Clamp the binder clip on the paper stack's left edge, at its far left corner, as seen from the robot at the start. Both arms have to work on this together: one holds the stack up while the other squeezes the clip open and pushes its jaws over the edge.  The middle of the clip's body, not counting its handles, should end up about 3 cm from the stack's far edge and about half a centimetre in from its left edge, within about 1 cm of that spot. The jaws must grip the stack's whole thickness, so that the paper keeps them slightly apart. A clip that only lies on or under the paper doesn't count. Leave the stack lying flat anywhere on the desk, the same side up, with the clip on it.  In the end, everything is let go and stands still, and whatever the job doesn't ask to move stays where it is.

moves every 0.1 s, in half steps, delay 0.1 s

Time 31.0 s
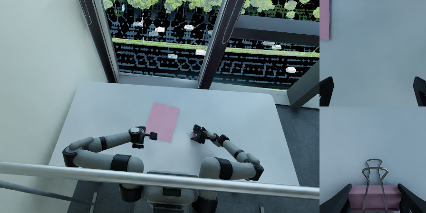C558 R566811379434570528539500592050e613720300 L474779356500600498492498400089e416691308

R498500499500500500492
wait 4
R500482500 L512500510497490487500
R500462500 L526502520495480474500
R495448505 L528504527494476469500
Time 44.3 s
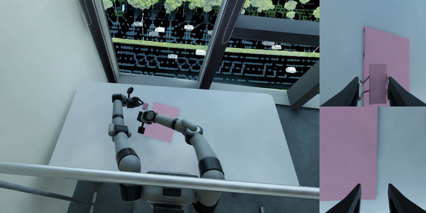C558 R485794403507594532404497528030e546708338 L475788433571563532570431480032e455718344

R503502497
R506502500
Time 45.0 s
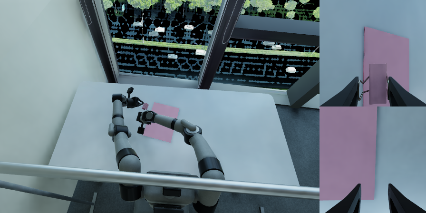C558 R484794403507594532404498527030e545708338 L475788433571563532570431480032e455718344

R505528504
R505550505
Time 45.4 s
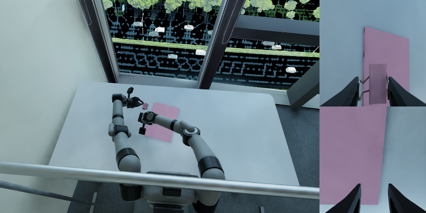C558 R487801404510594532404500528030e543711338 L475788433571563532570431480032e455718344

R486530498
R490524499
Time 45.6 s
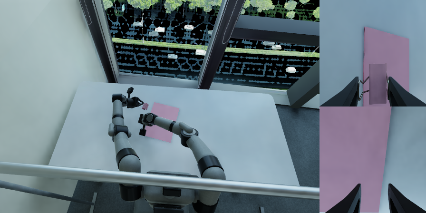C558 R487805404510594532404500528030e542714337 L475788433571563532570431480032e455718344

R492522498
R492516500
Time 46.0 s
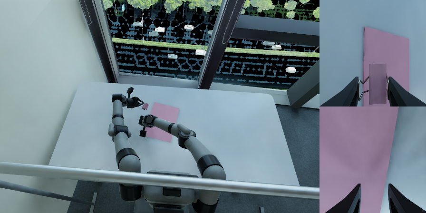C558 R487809404510594532404501527030e539716336 L475788433571563532570431480032e455718344

R491506502
R492508500
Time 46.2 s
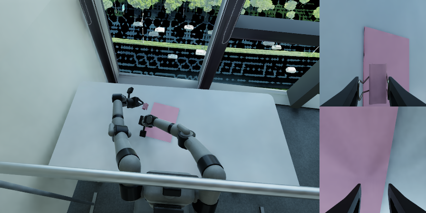C558 R487810404510594532404501527030e539716336 L475788433571563532570431480032e455718344

R492508500
R492508500
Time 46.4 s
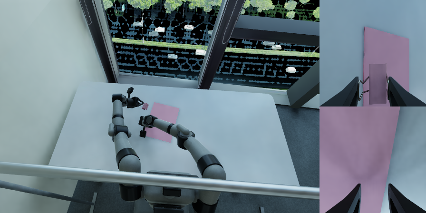C558 R487811404510594532404501527030e538717336 L475788433571563532570431480032e455718344

R492506500
R492502500499502502470
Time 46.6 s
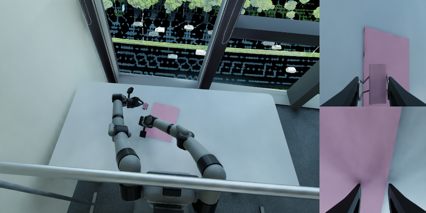C558 R487812404510594532404501527030e537717336 L475788433571563532570431480032e455718344

R492500500499502502470
R494500498499500502484
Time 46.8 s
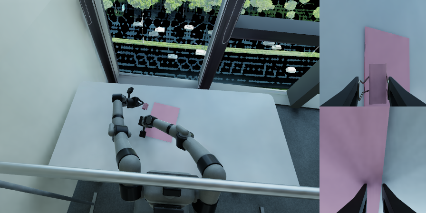C558 R486812404510594532404500527012e537718336 L475788433571563532570431480032e455718344

R498500499499500502493
R498500499499500502493
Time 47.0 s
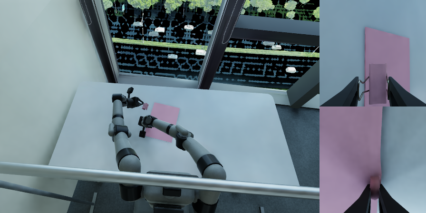C558 R486812404509594532404500527008e536718336 L475788433571563532570431480032e455718344

R498500499499500502493
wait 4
R497486481 L503504497
R493472459 L507508491
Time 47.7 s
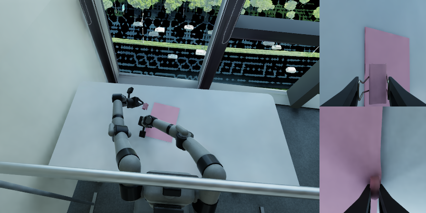C558 R486812403508594532404499527008e538717336 L475788433571563532569431480032e454718344

R495464451 L503510490
R504462457 L493514490
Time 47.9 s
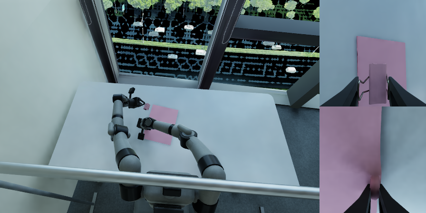C558 R483809397507595531404498526008e543716337 L478788432573562531568430478032e454717344

R509468461 L488512492
R505474466 L493510494e482514489
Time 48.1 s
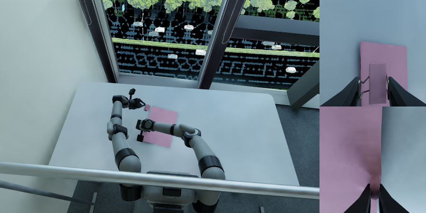C558 R483805392507595531404498526008e547714337 L478789431572562531569431479032e452717343

R503478474 L495508496e484518489
R504486485 L499506498
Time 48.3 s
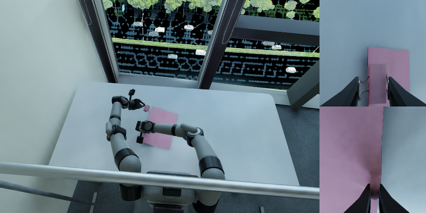C558 R482803389507595532404498526008e549712338 L478790431571562532570431478032e450717342

R506490487 L496512493
R506490487 L498510493
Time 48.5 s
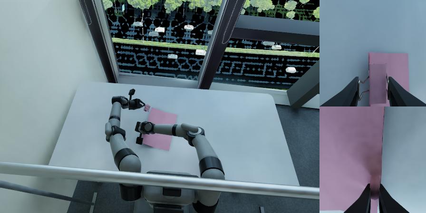C558 R482802387507595532404498526008e550711338 L478790431572562532569431478032e449718341

R502490484 L499508496
R503490488 L500510494
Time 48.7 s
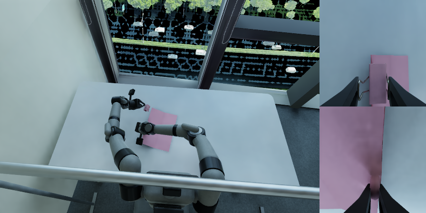C558 R482801386507595532404498527008e551710338 L478790431572562533569431478032e449718341

R505492491 L499508496
R505494491 L497508495
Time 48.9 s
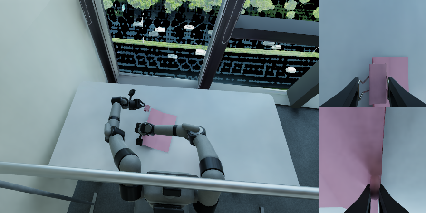C558 R482800385507595532404498526008e551710338 L478790430572562532569431479032e448719341

R505496491 L497508497
R503496490 L497510495
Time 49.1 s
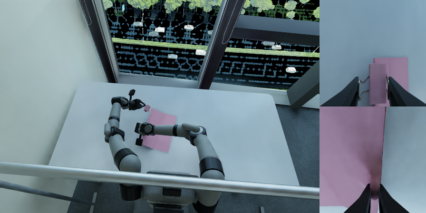C558 R482799384507595532404498527008e552709338 L478790430572562532569431479032e448719341

R505494491 L499508496
R504496495 L499508496
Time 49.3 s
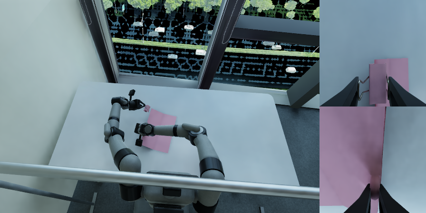C558 R482799383507595532404498526008e552709338 L478790430572562532569431479032e448719340

R505500497 L497506497
R506500500 L499506498
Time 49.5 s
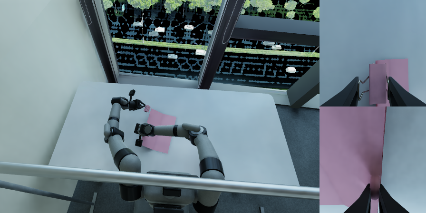C558 R481798383507595532404498526008e552709338 L478790430572562532569431479032e447719340

R506500500 L497506497
R506502500 L499506498
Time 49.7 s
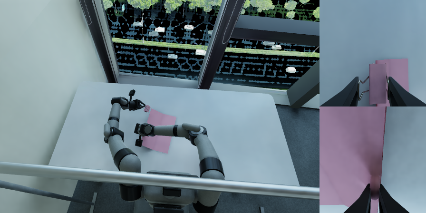C558 R482798383507595532404498526008e552709338 L478790430571562532569431479032e447719340

R504502499 L498504499
hold
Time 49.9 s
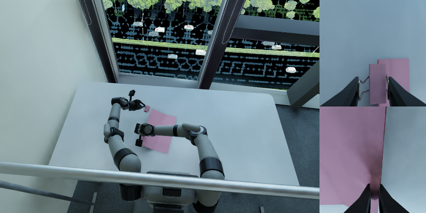C558 R482798383508594532404499527008e552709338 L478791429571562532570431479032e447720340

hold
hold
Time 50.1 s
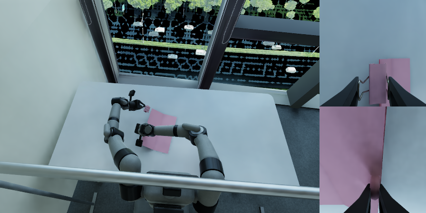C558 R482798383508594532404499527008e552709338 L478791429571563532570431479032e447720340

hold
hold
hold
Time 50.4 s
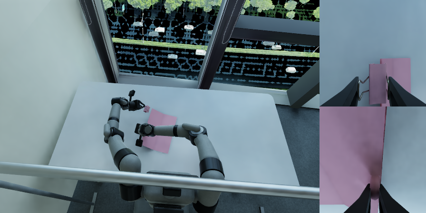C558 R482798383508594532404499527008e552709338 L478791429571563532570432479032e447720340

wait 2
L505502497
L509504496
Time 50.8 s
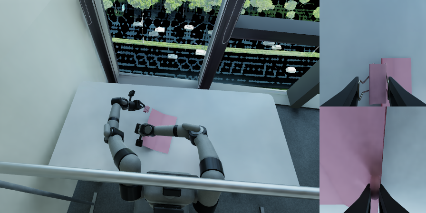C558 R482798383508594532404499527008e552709338 L477791429571563532570432480032e447720340

L513502497
L509502496
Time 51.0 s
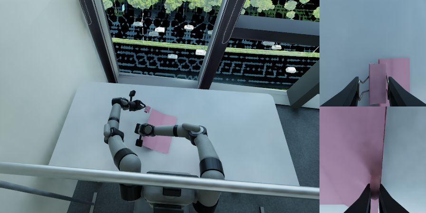C558 R482798383508594532404499527008e552709338 L479792429571562532569431480032e447720340

L509500496502498501500
L507502498
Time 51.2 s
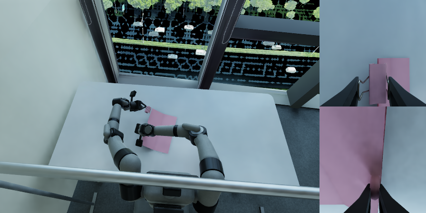C558 R482798383508594532404499527008e552709338 L480792428571562532569431480032e446721339

hold
hold
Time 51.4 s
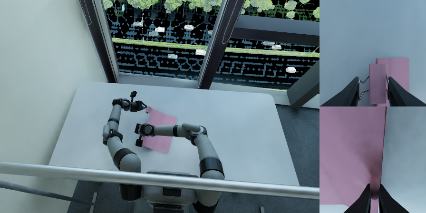C558 R482798383508594532404499527008e552709338 L481792428571562532570431480032e445722338

L501496502
L501496502
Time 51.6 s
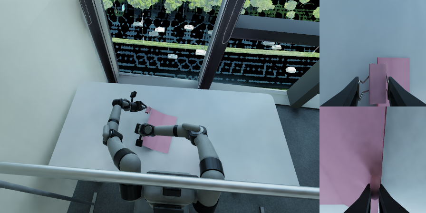C558 R482798383508594532404499527008e552709338 L481792428571563532570431480032e445722338

hold
hold
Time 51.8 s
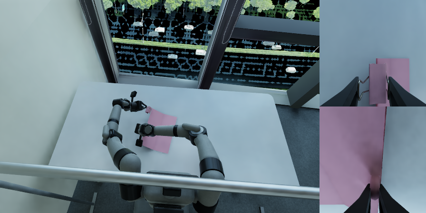C558 R482798383508594532404499527008e552709338 L481792428571562533570431480032e445722338

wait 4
L504506501
L506512500
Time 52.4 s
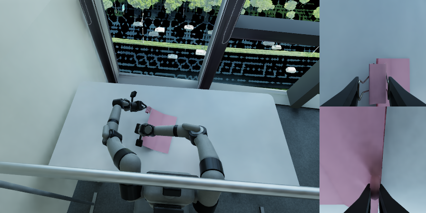C558 R482798383508594532404499527008e552709338 L481792428571562533570431480032e445722338

L513520497
L518524497
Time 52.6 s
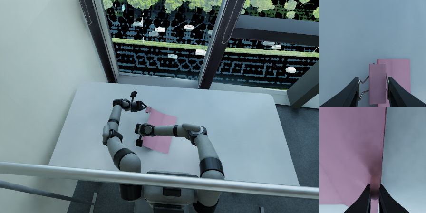C558 R482798383508594532404499527008e552709338 L481793428571562533570432479032e445723338

L516524496
L511518497
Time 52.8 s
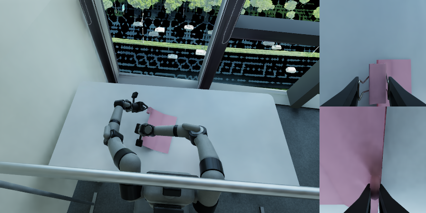C558 R482798383508594532404499527008e552709338 L483795428571562533570431479032e446724338

L504510499
L502508499
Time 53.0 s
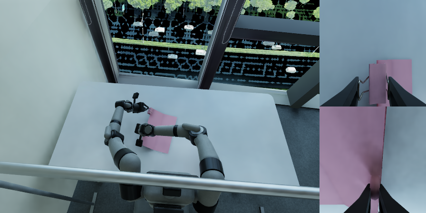C558 R482798383508594532404499527008e552709338 L484796428571562533569431479032e447724338

L505508497
L509506496
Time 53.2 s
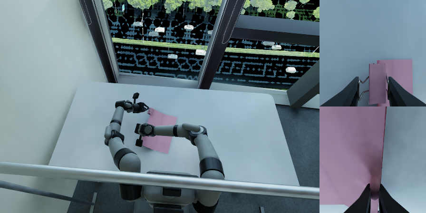C558 R482798383508594532404499527008e552709338 L484797428571562533570432479032e447725338

L513504497
L513502499
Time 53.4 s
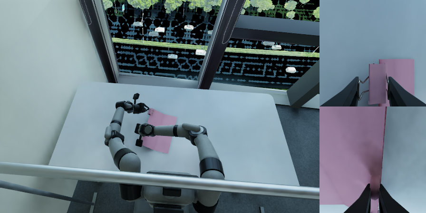C558 R482798383508594532404499527008e552709338 L485798427570563533570432480032e447725338

L509502498
L509500498
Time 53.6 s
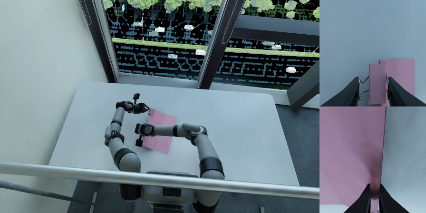C558 R482798383508594532404499527008e552709338 L486798427570563533570432480032e447726338

L504500499
hold
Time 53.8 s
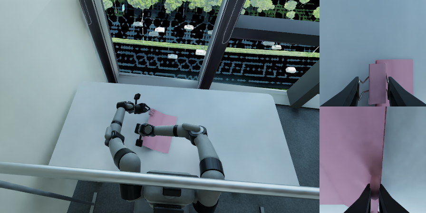C558 R482798383508594532404499527008e552709338 L487798427571563533570432480032e447726338

hold
L500500500500498500540
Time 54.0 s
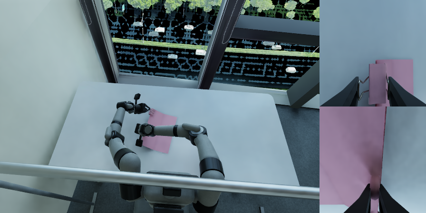C558 R482798383508594532404499527008e552709338 L487798427571563533570432480032e447726338

L500500500500498500540
L502500501500500500533
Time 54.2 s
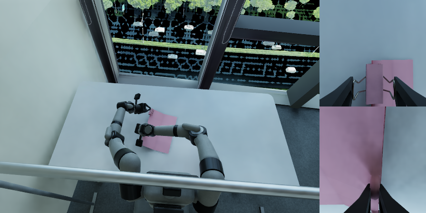C558 R482798383508594532404499527008e552709338 L487798427571562533570431480054e447726338

L498500499500500500513
hold
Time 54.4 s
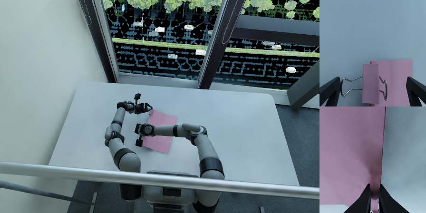C558 R482798383508594532404499527008e552709338 L488798427571562533570431480073e447726338

hold
hold
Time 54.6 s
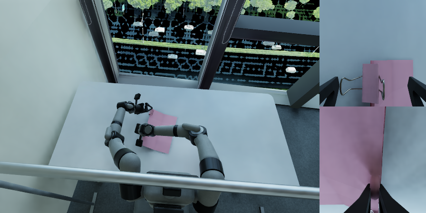C558 R482798383508594532404499527008e552709338 L487798427570563533570432480077e447726338

hold
R498516501 L482482491
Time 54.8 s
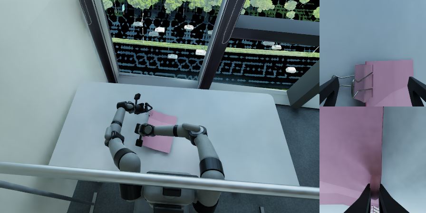C558 R482798383508594532404499527008e552709338 L487798427571563533570432480077e446726338

R495528503 L465468484
R494526498 L460478487
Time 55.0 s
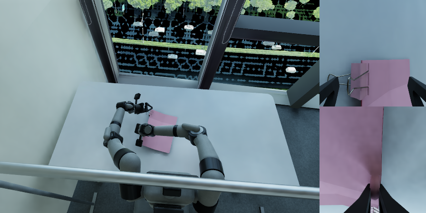C558 R483800383509594531404500528008e552709338 L487795427572561534569431479077e444726336

R490520497 L463486485
R487518501 L474488480
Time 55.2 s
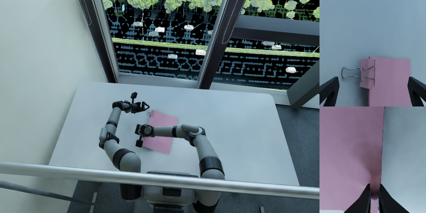C558 R483802383510595531404500529008e551711338 L482792426571561535570431479077e440725334

R489520501 L478484481
R490518499 L473488486
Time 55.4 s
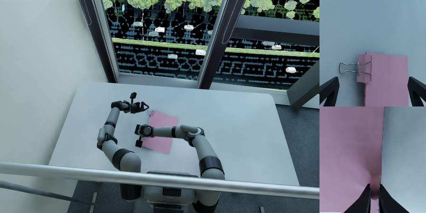C558 R482804383510595531404500529008e550712337 L481790425571561535569431479077e438724333

R490512497 L483496487
R490512497 L493504490
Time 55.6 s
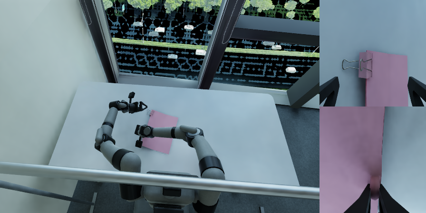C558 R482805383510595531404500529008e549713337 L478788424571561535570431479077e436724332

R490512499 L500506492
R492514500 L500506492
